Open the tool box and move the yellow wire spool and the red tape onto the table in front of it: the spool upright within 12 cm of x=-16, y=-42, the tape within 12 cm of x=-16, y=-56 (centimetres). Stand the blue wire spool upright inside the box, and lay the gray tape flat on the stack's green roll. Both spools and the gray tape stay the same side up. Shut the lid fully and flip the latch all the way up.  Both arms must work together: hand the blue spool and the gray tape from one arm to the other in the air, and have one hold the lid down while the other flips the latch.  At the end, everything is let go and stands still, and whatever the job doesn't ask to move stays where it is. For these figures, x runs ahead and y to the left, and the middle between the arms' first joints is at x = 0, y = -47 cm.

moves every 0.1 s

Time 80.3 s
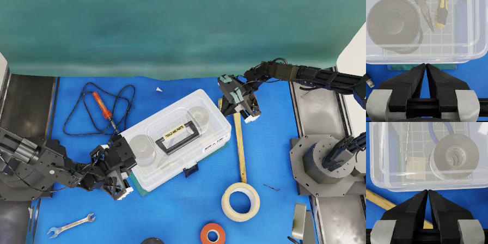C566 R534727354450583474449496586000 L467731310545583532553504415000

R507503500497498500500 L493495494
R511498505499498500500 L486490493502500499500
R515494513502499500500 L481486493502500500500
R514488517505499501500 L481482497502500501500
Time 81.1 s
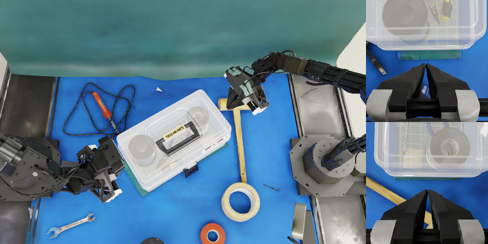C566 R538722359450583475445491583000 L460725309544582537553509416000

R502499503 L498496499
R502499503 L499496498
R502500502 L499496499
R502500502 L499497499
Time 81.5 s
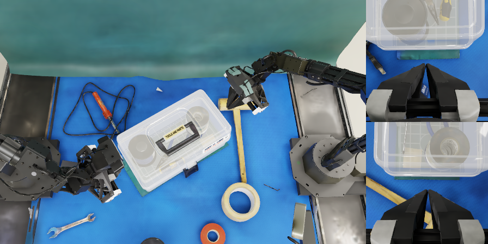C566 R538722359450583476445491583000 L460724308545582536553508416000

R502500501
R502500501
hold
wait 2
R501495493500504498500 L500491500
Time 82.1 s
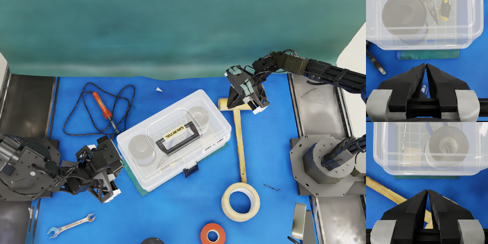C566 R539721360449583477447491584000 L460724308545582536553508415000

R501489486500508497500 L501481500
R500481476501513495500 L512473498
R500479466501515493500 L522470497498499498500
R500478464502515492500 L533479496497498498500
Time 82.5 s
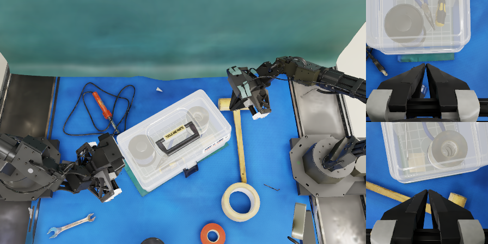C566 R539713353451586486463494593000 L463716307545582535552508415000

R501480466502515492500 L541489498497497499500
R501487475502511494500 L535495498498498499500
R500490475501511496500 L535499498498498499500
R500492472500515497500 L539502496497499499500
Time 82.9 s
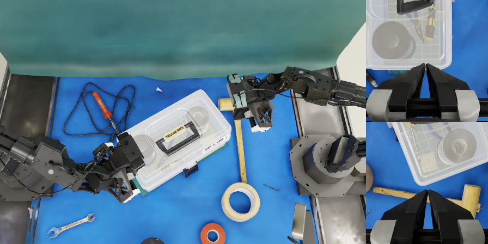C566 R540708343456590495482496598000 L475715306544583534553506415000

R499499466500517501500 L535506497498499499500
R500508464500517504500 L527507499
R500517464500517506500 L516507500
R501521465500517507500 L510506501
